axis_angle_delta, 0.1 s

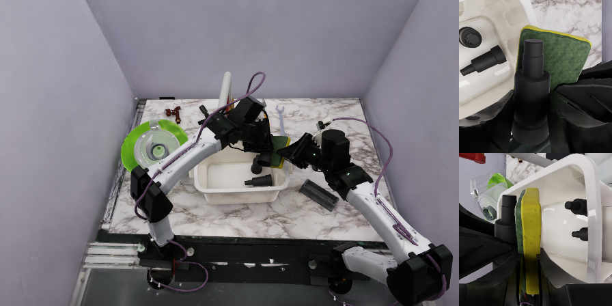R 299 -82 260, 67 62 -41, 7 -60 -80, 13. L 308 -26 266, 41 -55 -73, -18 -83 52, 37. Camera -162 30 974, 53 8 -85, 10 -99 -3

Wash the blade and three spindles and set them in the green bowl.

right position: -0.9 1.3 1.5; rotation: 0.75 -0.01 0.66 6.6; gripper: 0.0
left position: 1.9 0.3 0.8; rotation: -0.23 -0.73 0.64 4.8; gripper: 0.0
